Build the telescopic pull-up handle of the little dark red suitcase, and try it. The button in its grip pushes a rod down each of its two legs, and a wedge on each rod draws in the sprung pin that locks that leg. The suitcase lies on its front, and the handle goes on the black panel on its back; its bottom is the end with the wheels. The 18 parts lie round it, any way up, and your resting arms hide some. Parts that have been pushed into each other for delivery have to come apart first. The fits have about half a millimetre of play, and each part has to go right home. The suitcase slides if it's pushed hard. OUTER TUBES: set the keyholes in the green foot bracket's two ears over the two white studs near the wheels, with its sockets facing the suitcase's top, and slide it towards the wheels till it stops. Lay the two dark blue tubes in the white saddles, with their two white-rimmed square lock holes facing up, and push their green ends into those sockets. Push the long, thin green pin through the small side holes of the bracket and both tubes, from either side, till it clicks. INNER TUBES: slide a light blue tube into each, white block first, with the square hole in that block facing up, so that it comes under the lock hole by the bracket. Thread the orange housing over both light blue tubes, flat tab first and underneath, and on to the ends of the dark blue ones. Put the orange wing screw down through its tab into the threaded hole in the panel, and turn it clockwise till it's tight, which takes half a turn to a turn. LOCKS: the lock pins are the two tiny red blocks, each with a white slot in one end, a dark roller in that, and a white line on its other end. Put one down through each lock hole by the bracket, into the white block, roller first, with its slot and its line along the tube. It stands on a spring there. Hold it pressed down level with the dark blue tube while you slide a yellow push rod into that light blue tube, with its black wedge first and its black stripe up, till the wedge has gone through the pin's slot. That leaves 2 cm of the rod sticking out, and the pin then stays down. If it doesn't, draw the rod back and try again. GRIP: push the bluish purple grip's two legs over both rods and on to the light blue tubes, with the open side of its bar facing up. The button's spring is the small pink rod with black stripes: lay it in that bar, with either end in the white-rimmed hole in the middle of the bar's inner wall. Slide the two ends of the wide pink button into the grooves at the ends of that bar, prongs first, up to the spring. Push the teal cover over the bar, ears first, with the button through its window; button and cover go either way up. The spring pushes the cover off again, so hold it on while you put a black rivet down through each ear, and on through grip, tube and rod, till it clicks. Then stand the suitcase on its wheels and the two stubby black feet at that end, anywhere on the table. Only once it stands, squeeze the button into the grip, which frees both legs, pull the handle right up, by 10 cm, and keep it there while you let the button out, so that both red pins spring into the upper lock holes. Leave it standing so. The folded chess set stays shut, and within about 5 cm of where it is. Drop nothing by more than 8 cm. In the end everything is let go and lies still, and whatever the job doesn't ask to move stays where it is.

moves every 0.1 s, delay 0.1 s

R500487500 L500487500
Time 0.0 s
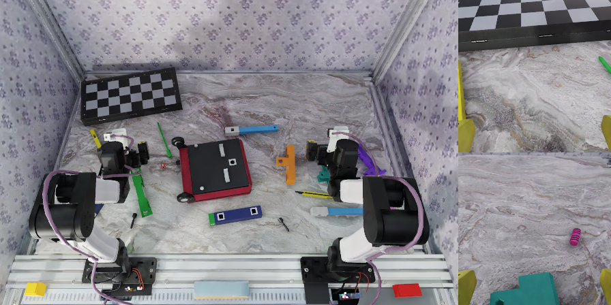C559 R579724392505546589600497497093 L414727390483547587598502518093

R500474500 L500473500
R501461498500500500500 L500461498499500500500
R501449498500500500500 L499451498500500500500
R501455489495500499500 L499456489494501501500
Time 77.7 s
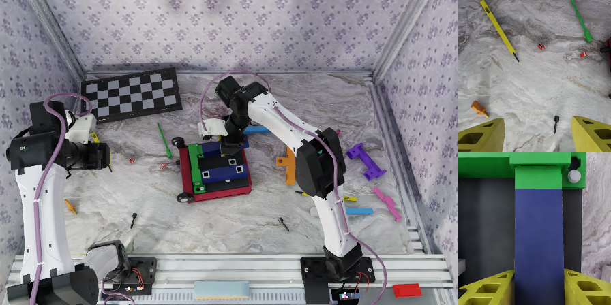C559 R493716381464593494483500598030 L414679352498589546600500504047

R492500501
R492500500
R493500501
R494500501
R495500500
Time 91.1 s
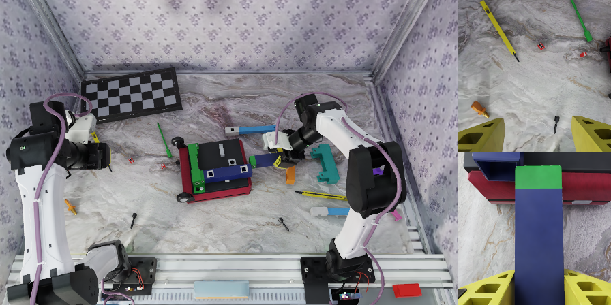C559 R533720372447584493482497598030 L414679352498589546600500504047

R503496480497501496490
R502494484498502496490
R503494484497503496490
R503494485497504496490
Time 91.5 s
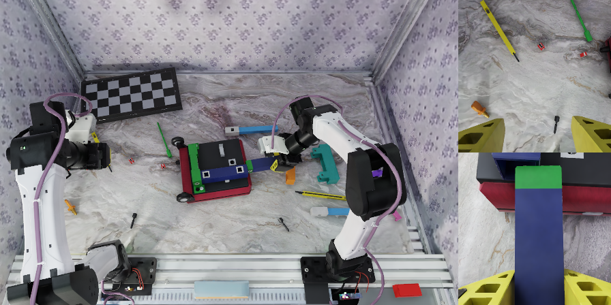C559 R530720370447584491479497598030 L414679352498589546600500504047

R502494484497504496490
R499494483497503496490
R499494483497503497490
R500495482496502498490
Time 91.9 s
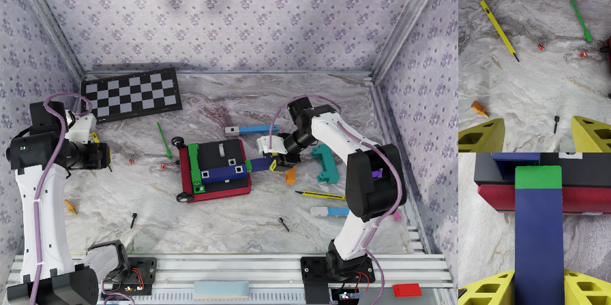C559 R530720369448585492480497598030 L414679352498589546600500504047

R501495483497502498490
R502495484497502499490
R502495484497502499490
R502495484497502499490
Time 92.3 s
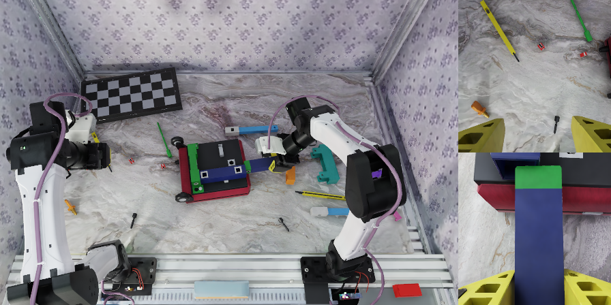C559 R529720369449585492481497598030 L414679352498589546600500504047

R502495486497501499490
R501495489497500499490
R502497492
R503499493497500499490
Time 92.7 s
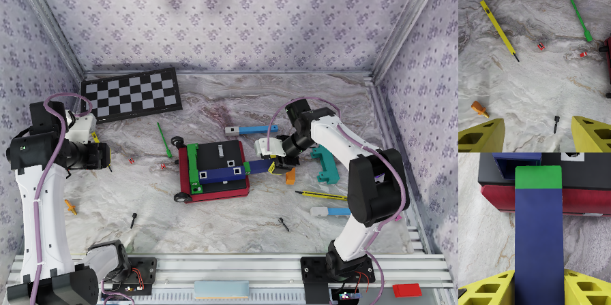C559 R529719367449586493482497598030 L414679352498589546600500504047

R503499494
R503499496
R502500497
R502500499
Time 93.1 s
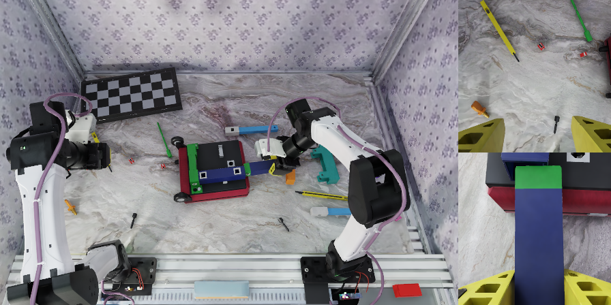C559 R529719366449586491482499598030 L414679352498589546600500504047

R502500501
R502500502
R501500502
R501500503
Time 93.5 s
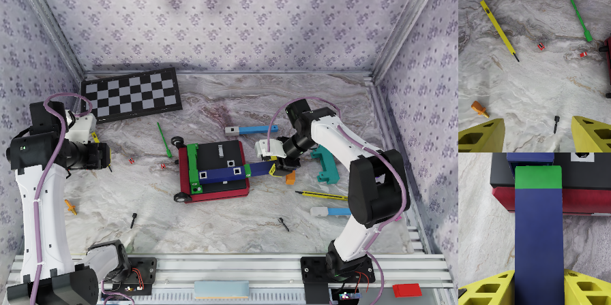C559 R529719365449586490482501598030 L414679352498589546600500504047

R501500503
R501500503
R501500503
R501500503
R508491502 L510499506505507500506
R515481502500500500490 L520499512510514500506
R510466505498505502490 L534499519517524502500
R502455509498509503490 L544499523522531502500
R488455515493520507490 L550497528526535503500
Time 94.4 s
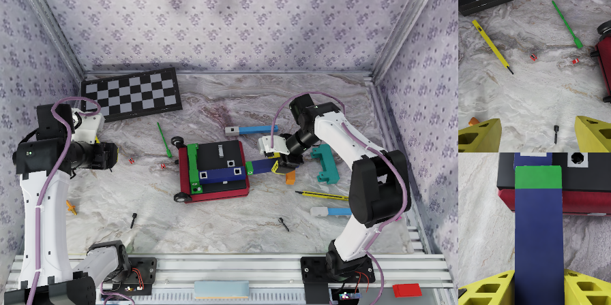C559 R530711366447584490482500598030 L421680355505583556599503486053

R478461520486529510490 L551494533529536503500
R472466524478537514490 L552492535531537504500
R467467528474540517490 L553490536533537504500
R464468532470540519490 L553487535536537505500
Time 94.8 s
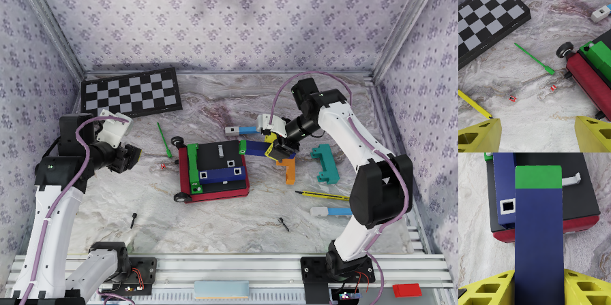C559 R524699370436577495505511599030 L434681363522570568590512458053

R463469536467539520490 L554484534537538505500
R463469537464536520490 L554481533539537506500
R464470536462534521490 L555480532541537506500
R466470534460531521490 L555484530541536506500
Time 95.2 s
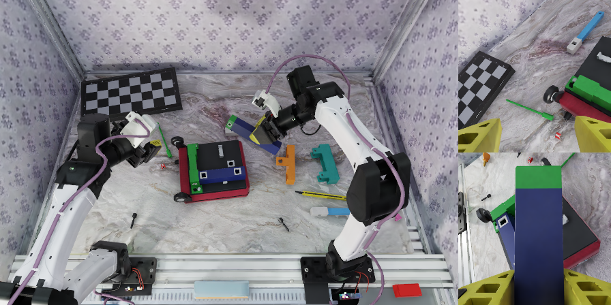C559 R514688376422562498533544584030 L449681372545550574569533436053

R468470533458529520490 L555484528542535506500
R470471533457525519490 L554482526543534505500
R471472531456522519490 L553480523545533505500
R474477529454519517490 L549481518543530504500
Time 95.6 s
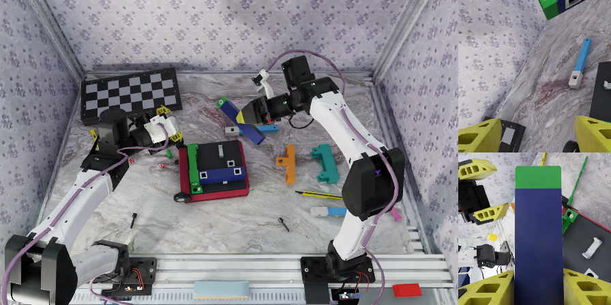C559 R504677382410544497539582542030 L466681384568527568542562434053

R476480528453517516490 L545482513541528503500
R479485528454515513490 L539483508535523502500
R482489526456513511490 L534482507530519501500
R485495525462511508490 L530479506522513500500
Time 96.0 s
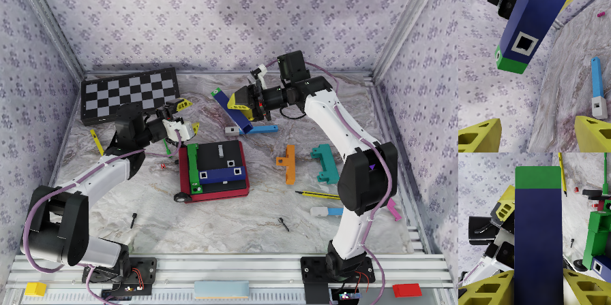C559 R499673385405531494531595499030 L476682390581513557526579445053

R488500524467509506490 L526478507516509499500
R491505522474508504490 L518483503511505499500
R493510520480507503490 L510491501506503499500
R495511518488505502490 L505496500504502500500
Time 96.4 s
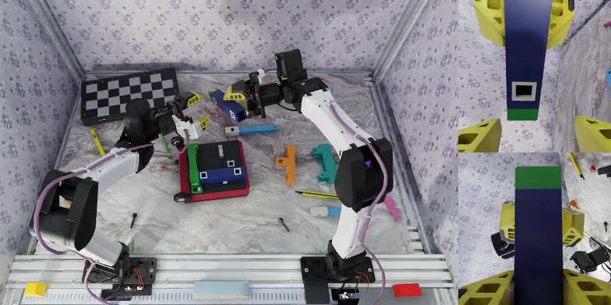C559 R496670388403523492524591465030 L483678392585505552522586455053

R496513516493504501490 L503498501
R496513515497504500490 L503499501
R497514515499503500490 L503499501
R497515515500503499490 L503499500
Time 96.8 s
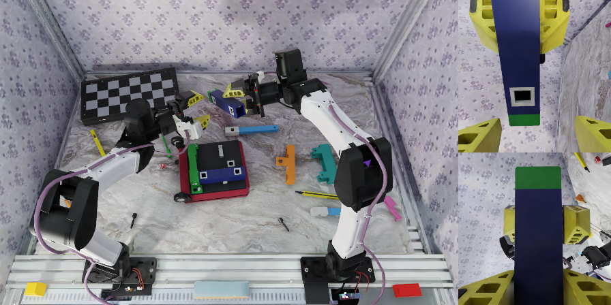C559 R496669388402520491522587457030 L484677392585504552522587456053

R497515515501503499490 L503498499
R498514514501503499490 L502498499
R499508511502503499490
R500502508503503499490
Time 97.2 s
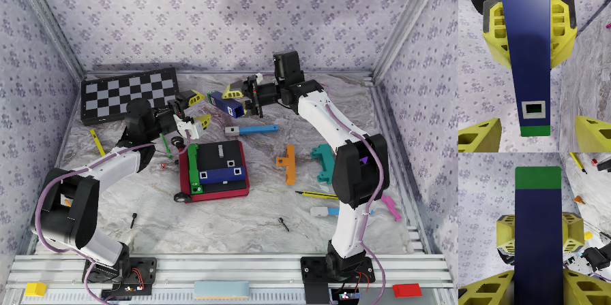C559 R495673390402520491522586455030 L484677392586504551522588457053

R500500505503503500490
R500500504502502500490
R501500502
R501497501
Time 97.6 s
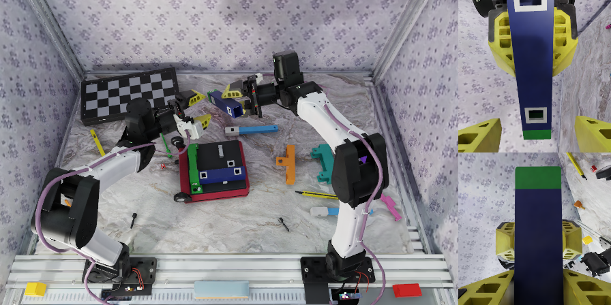C559 R495674392402521493521587456030 L484677392586503551522588457053

R501497500
R501497500
R501497500
R501496499
R501497500
R500497499
R500497499
R500497499 L508501507
R501497500 L517502514498500500500
R500497499 L520501517
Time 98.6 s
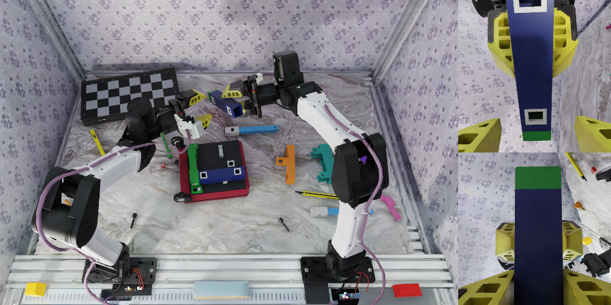C559 R495674392402521494521587456030 L487677393587504549521588457053

R500497499 L518501515
R500497499 L513502514498497500500
R500497500 L511503513498496500500
R500497499 L506503510498496500500
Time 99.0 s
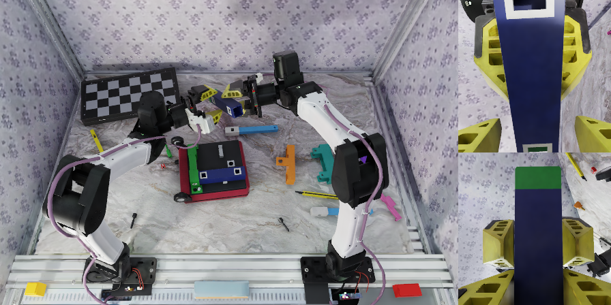C559 R495674392402521494521587456030 L493677397588503547520588457053

R500497499 L501503508498496500500
R500497500 L498502506498496500500
R500497500 L497502506498497500500
R500497500 L497502505498497500500
